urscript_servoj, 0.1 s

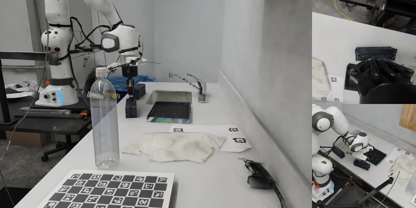R joints 8 2 -24 -155 4 159 -29, 391 -116 73, 0 0 -100, -17 99 0, 4. Camera 635 -1264 387, -10 95 -28, 99 11 -1
servoj([0.1351, 0.0342, -0.4124, -2.7094, 0.0668, 2.7673, -0.5085])
rq_move(244)

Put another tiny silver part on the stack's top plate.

servoj([0.1356, 0.0556, -0.4100, -2.7007, 0.0768, 2.7748, -0.5234])
rq_move(254)
